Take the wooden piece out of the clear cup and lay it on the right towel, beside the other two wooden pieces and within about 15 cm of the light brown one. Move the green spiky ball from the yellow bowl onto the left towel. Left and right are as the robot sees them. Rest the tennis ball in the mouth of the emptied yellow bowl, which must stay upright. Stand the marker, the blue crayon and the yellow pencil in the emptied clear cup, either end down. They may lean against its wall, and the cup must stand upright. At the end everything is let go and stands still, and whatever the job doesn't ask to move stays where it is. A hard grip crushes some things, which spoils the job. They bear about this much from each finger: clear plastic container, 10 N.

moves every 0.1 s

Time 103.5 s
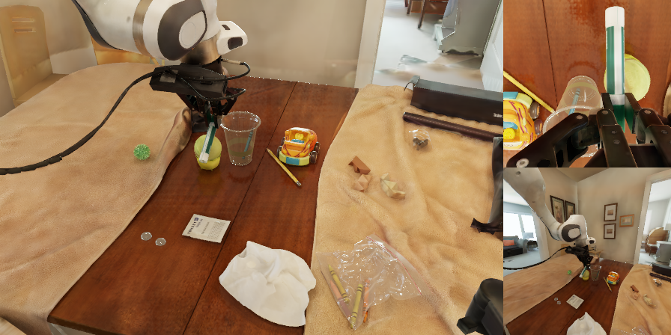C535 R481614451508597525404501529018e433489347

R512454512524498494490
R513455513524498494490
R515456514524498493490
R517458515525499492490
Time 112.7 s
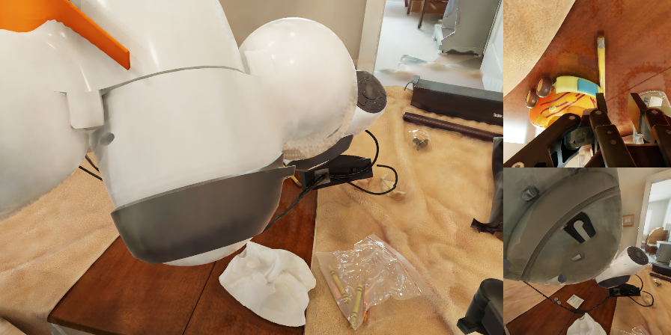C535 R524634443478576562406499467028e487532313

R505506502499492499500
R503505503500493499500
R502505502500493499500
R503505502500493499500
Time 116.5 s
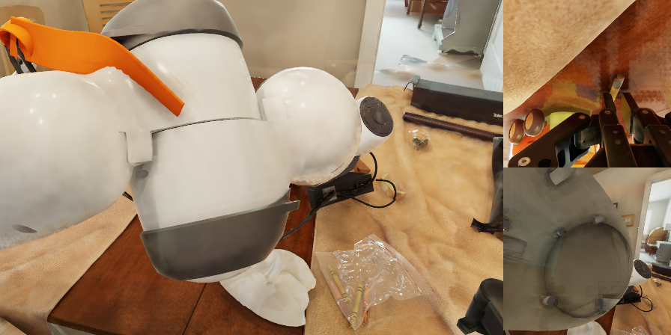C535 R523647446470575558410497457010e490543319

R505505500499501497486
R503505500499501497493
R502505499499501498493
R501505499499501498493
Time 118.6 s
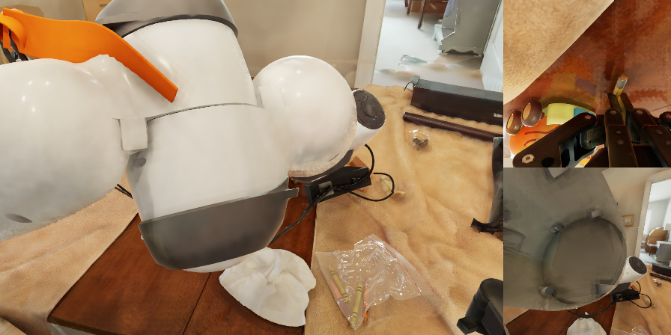C535 R522644447474577558410502457006e488539320

R489441495486495489494
R495438498482493486494
R497439501479492485494
R500442501478493484494
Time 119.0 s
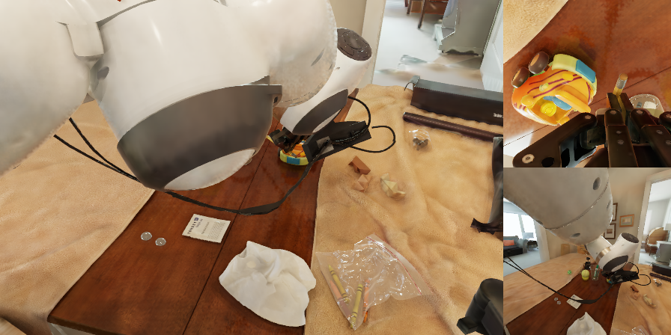C535 R521630449479585549413507451006e484526324

R504444501478493483494
R506446501478494483494
R508447501478494484494
R508447502479494484494
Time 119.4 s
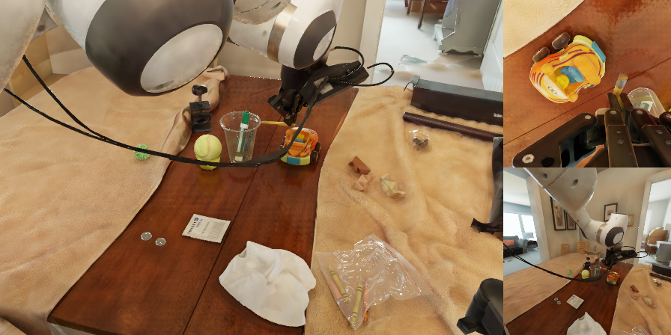C535 R523614453494596528421512440006e473513335

R508448503479494484494
R506448503479494483494
R504449503479494483494
R500450504478494483494
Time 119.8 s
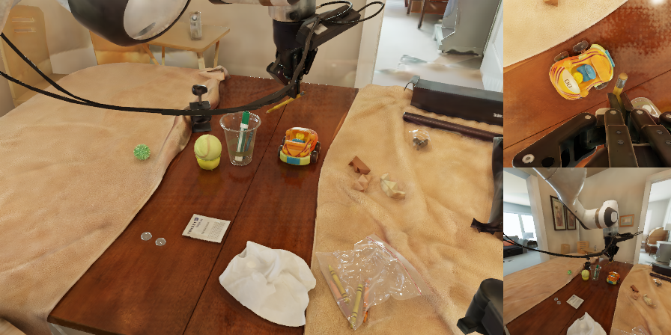C535 R524599456511599509429514431006e465509345

R497452504478494483494
R493456504479494483494
R489459503479494483494
R482467501479494483494
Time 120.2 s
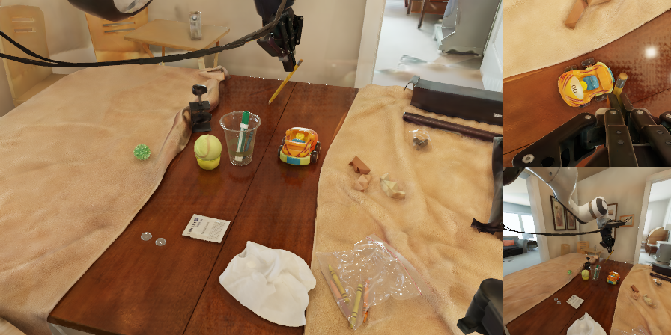C535 R522587460530595491439512422006e457509355

R476473499479494483494
R470483497480495485494
R468490494483496487494
R471495491486497489494
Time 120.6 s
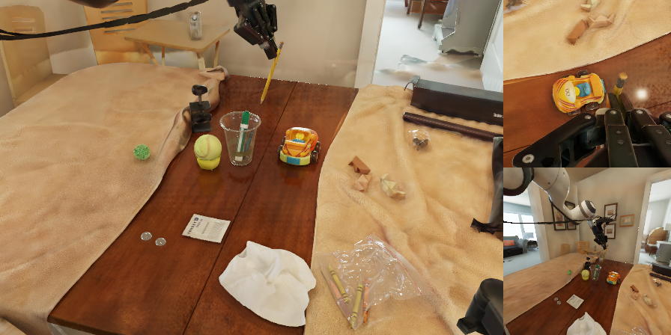C535 R514582462545587479447508416006e450509362

R476497489488499491494
R481498486490500493494
R485499485491500495494
R487499485493501496494
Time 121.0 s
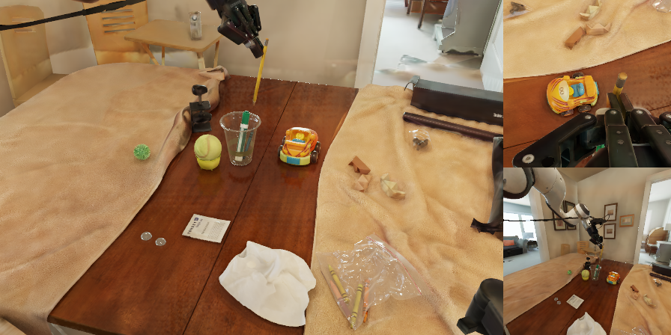C535 R507581463554580474452504413006e445509366

R489499485493501496494
R489499485494501497494
R491499485495502498494
R490499486495502498494
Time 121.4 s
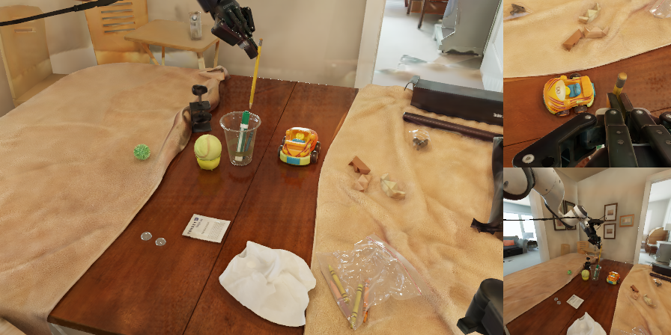C535 R504582463557577472453502412006e443509367

R490498485495502497494
R492498486495502497494
R493499486496502498494
R496499486497503499494
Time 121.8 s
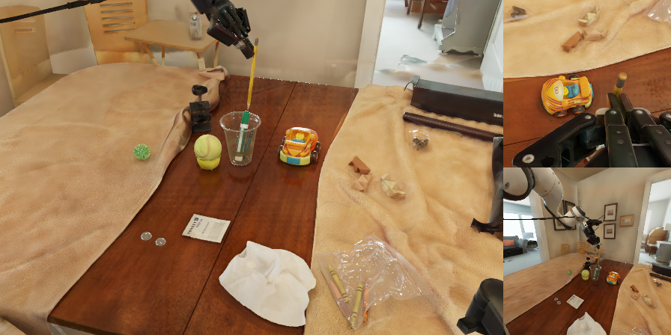C535 R502581463559575471454502411006e442509368

R498499485497503500494
R499498485497503500494
R498498485498503500494
R498498488498503500494
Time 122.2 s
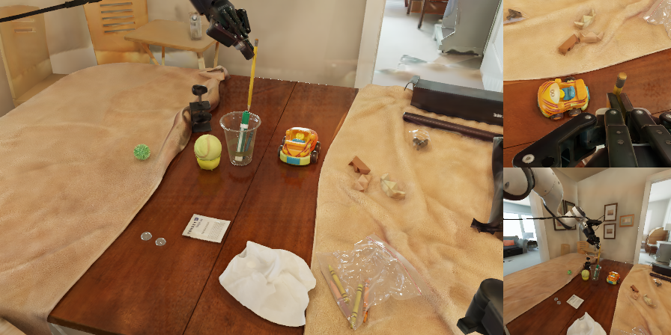C535 R502581462559574469453500412006e442509368

R498499491
R498499494
R499501497
R499501499
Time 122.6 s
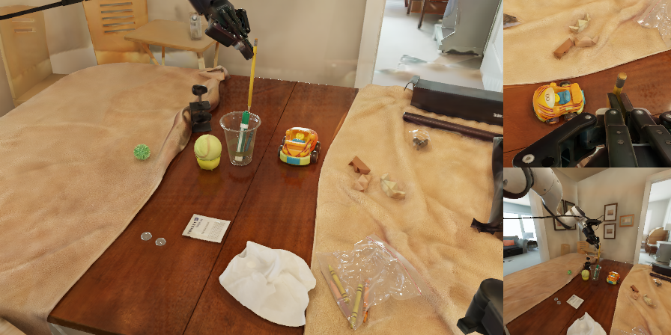C535 R502581460560573467452500412006e442508367

R499502500
R498502501
R498502501
R498501502
